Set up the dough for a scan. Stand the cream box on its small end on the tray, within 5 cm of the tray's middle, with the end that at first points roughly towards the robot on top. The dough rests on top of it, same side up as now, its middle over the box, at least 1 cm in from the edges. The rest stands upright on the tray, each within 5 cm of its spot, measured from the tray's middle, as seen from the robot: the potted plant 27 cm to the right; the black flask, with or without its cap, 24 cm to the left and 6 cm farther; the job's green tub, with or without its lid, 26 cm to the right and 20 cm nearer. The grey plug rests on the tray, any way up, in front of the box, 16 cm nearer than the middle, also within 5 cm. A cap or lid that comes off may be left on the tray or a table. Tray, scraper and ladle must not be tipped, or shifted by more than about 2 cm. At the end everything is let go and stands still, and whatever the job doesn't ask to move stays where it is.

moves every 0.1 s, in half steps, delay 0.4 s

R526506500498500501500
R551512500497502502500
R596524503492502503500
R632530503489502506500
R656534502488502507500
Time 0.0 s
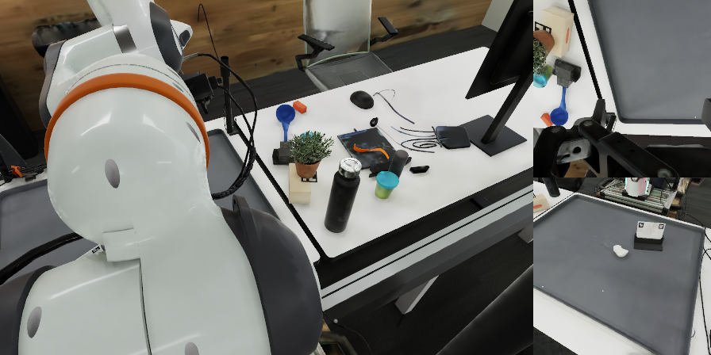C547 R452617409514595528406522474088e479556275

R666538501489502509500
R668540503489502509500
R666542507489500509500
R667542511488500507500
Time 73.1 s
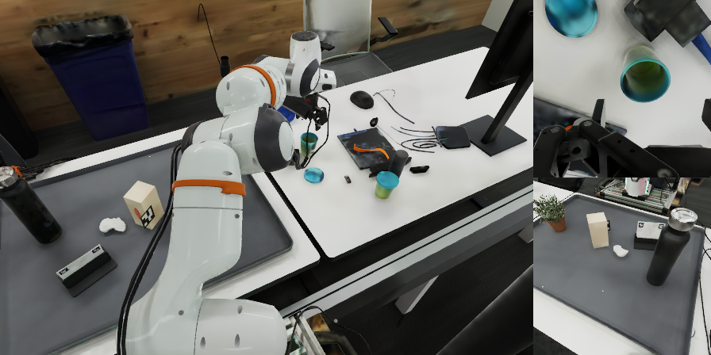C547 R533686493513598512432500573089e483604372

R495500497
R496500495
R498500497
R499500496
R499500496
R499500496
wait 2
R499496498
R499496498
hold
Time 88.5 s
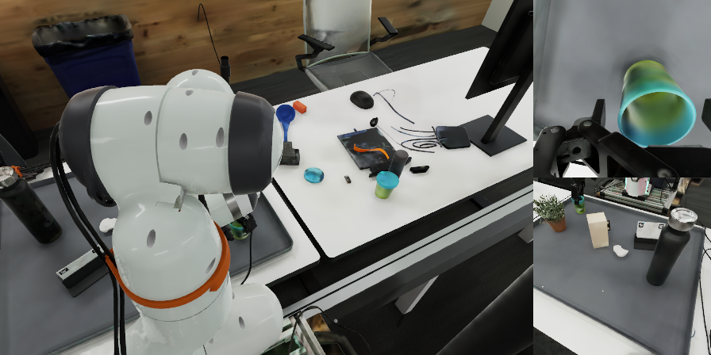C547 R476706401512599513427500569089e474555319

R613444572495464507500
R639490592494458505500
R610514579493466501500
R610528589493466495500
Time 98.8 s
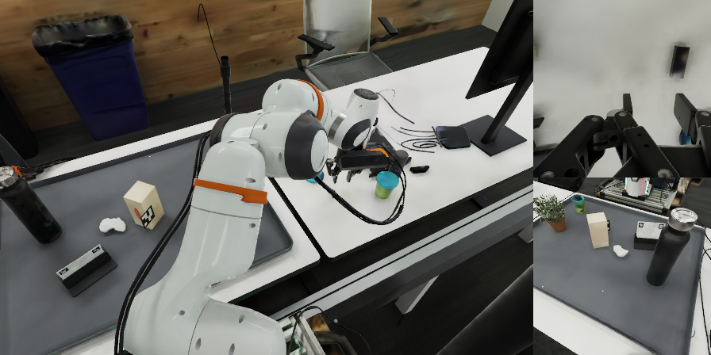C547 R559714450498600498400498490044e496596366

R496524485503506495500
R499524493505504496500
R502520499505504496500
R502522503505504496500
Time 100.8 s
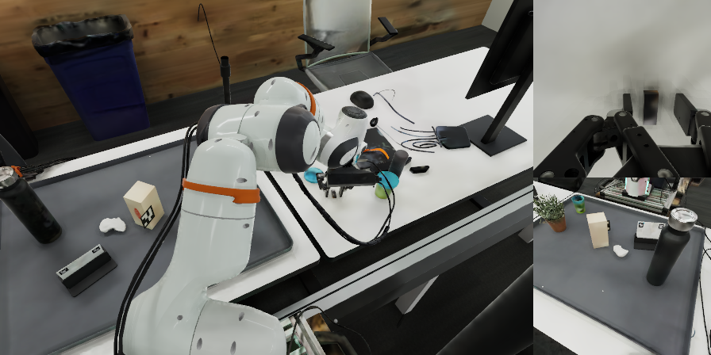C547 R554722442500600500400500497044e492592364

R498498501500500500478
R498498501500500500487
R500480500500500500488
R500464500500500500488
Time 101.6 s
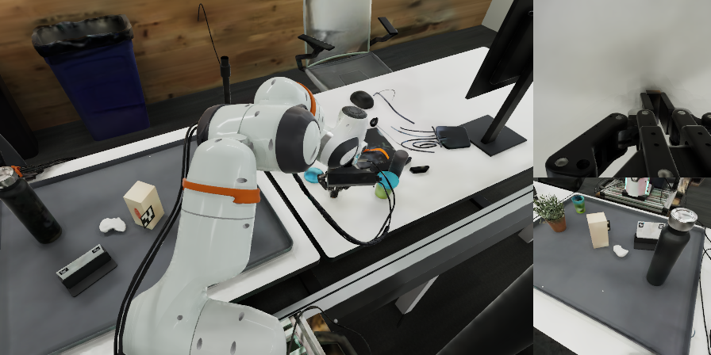C547 R554721442500600500400500497013e492591364

R495444478493502501490
R493470475492502499490
R493488475492502499490
R495496474490502497490
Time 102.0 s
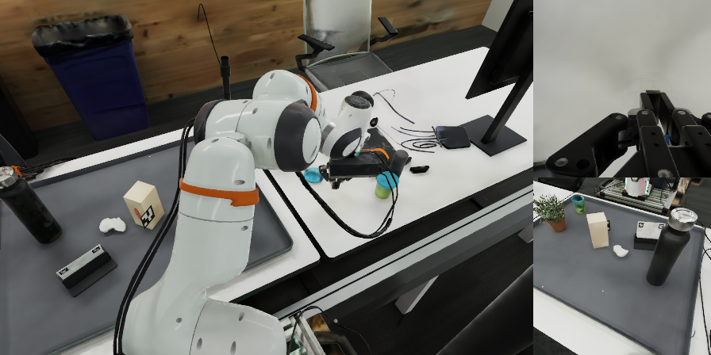C547 R554710445499600503400499496013e492587362

R495496474490502497490
R496494475490502497490
R495492481493502498490
R494492487
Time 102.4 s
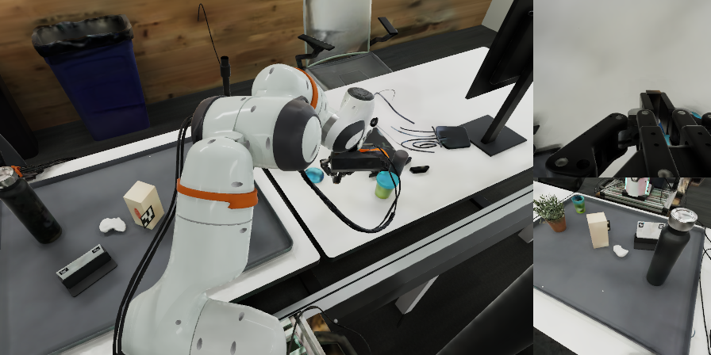C547 R554707445499600503400499496013e491585360

R497492492
R498496494
hold
hold
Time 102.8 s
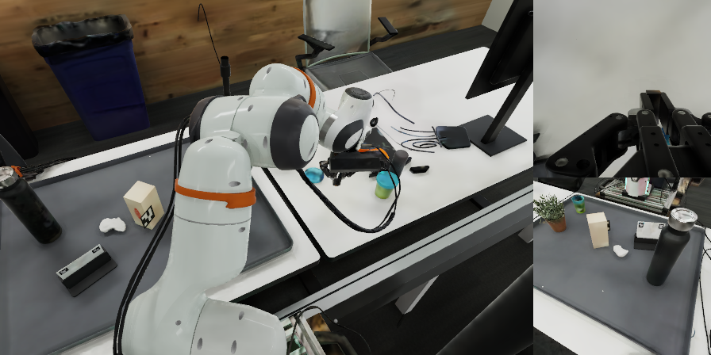C547 R554707443500600500400500497013e490585360

hold
hold
R502500503
R502500503
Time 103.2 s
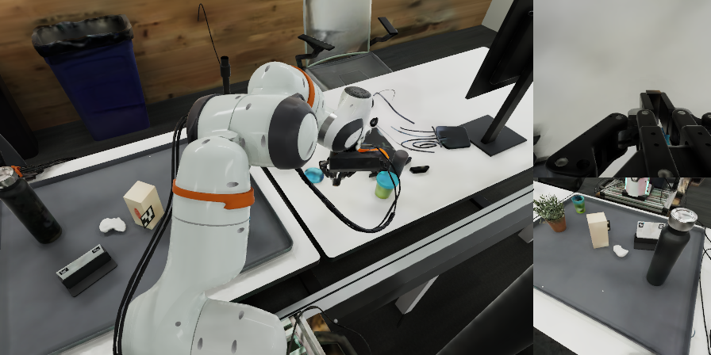C547 R553707442500600499400500497013e490583359

R502500503
R502500503
R502500503
R502500503
R502500503
R502500503
R502500503
R502500503
R502500503
R479494493501502502490
R458488485501506502490
R420478469501512502490
R387470454500516500490
R359460438502520499490
R344454424502524499490
R335452413502526499490
R336452408503526500490
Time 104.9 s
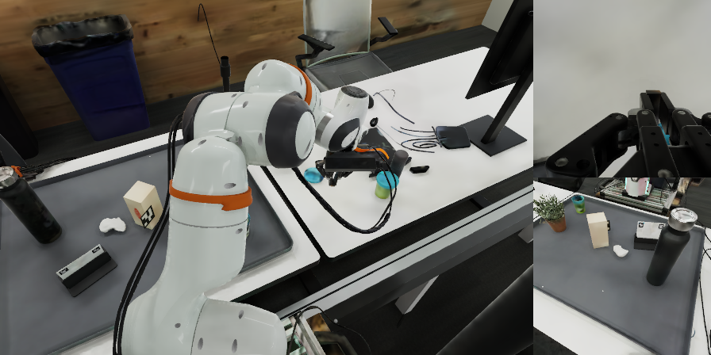C547 R546705440499600499400499501013e486579356

R336454405504528499490
R338458404506528501490
R338462404506530501490
R336466405504532502490
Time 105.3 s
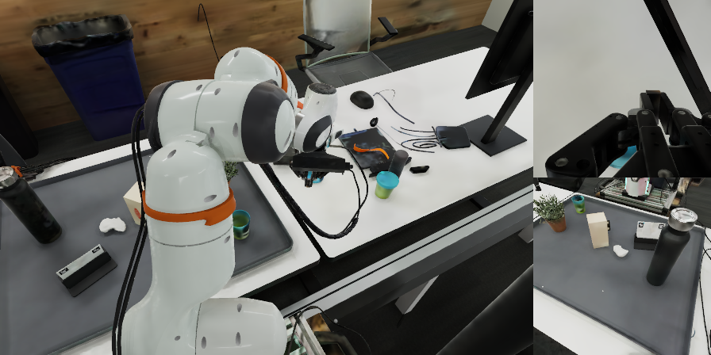C547 R527700434500600498401500511013e479570347

R337474407504534502490
R339480408505536503490
R339488408505538503490
R340496410505540503490
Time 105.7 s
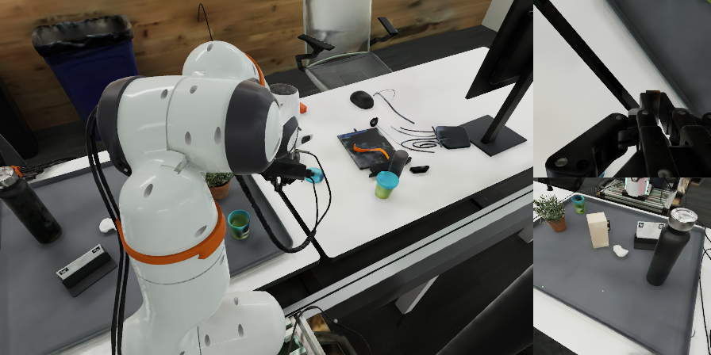C547 R503694423501600498403502524013e474560332

R343504410507542502490
R345512410506544501490
R348524411504546502490
R351534411504548502490
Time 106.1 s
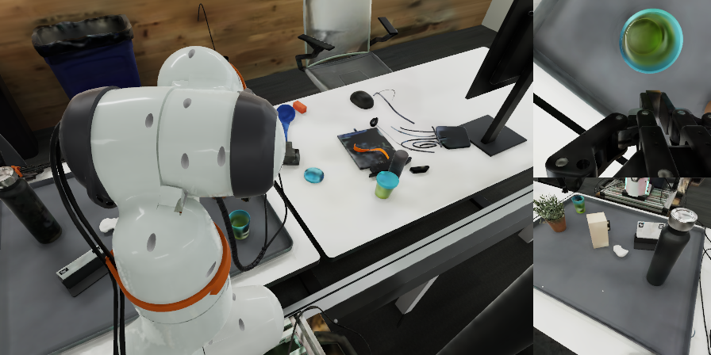C547 R475691410501600498410502543013e474555317

R355542413504550502490
R358548413503552500490
R362556415501552502490
R367562419501550502490
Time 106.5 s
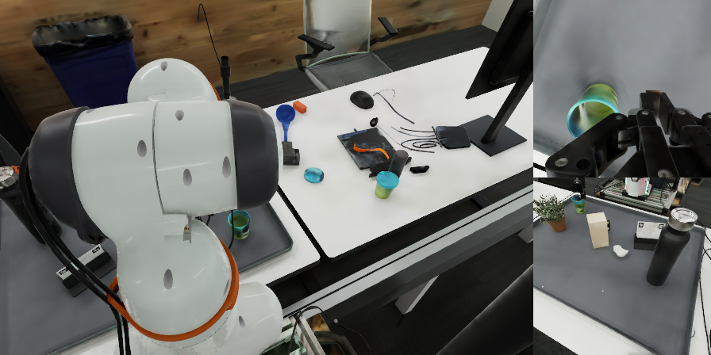C547 R451694398501600499421501561013e472553310

R388568433500544503490
R407570446500538503490
R432570462497530502490
R451570473497524502490
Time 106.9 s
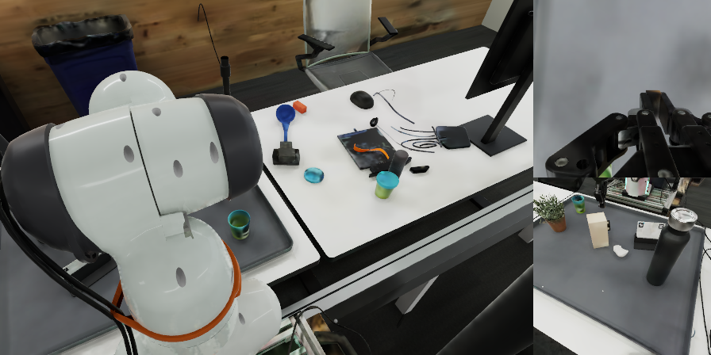C547 R432699387501600500436500577013e468553310

R468566485498516501490
R477562493498512501490
R483554498498508501490
R486546501
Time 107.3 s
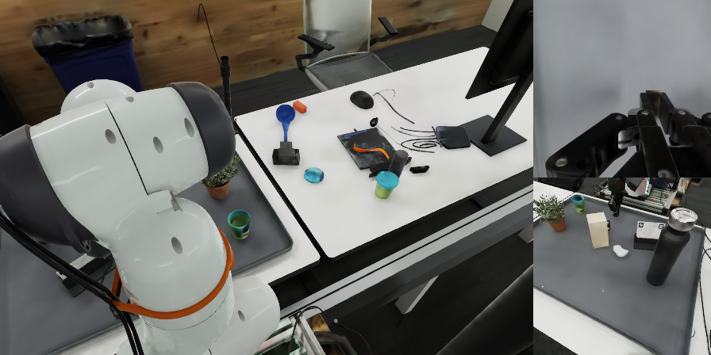C547 R418708378500600500451500587013e461555315

R487538503
R488534504
R490526503
R492520503
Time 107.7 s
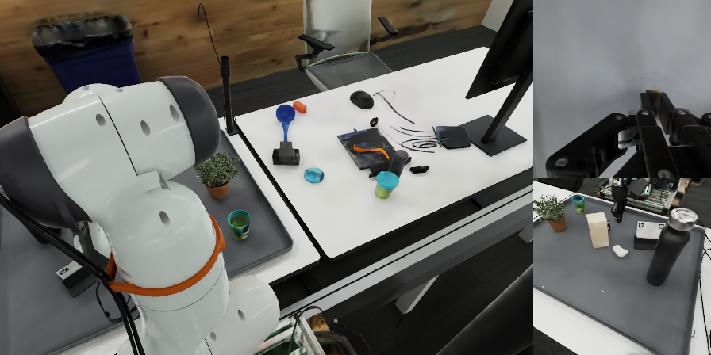C547 R416714376500600500454500589013e457557321

R492516503
R492512503
R494512502
R494512502
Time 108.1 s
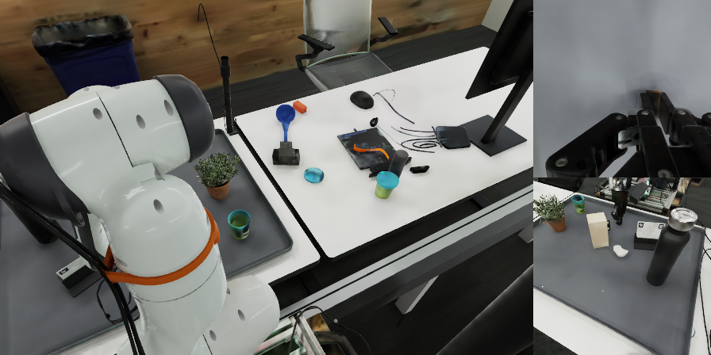C547 R416717376500600500454500589013e455559324

R496512501
R496508501
R498504501
hold
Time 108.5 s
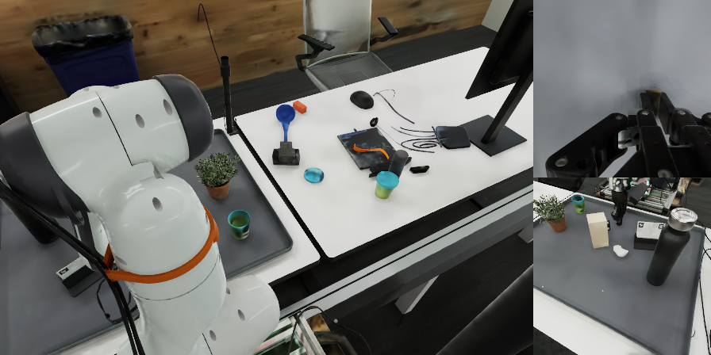C547 R416717377500600500455500589013e455559325

hold
hold
hold
R500498500502498499532
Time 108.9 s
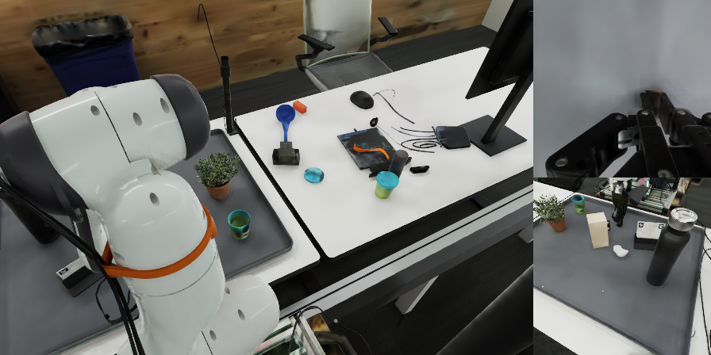C547 R415719377500600499455500589013e454560326

R500498500502498499532
R500498500500500500530
R502498499500500500522
R502498499500500500513
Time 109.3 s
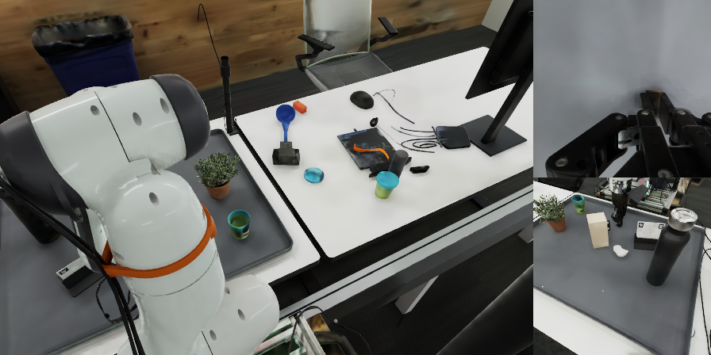C547 R415719377500600500455500589013e454560326

hold
hold
hold
R502474499500500500526
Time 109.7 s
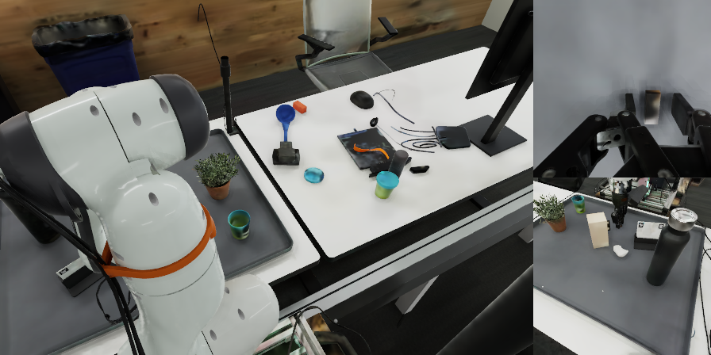C547 R415719377500600500455500589045e454560326

R500448500500500500526
R488406504500502500523
R475370507497504500514
R444352516497506500506
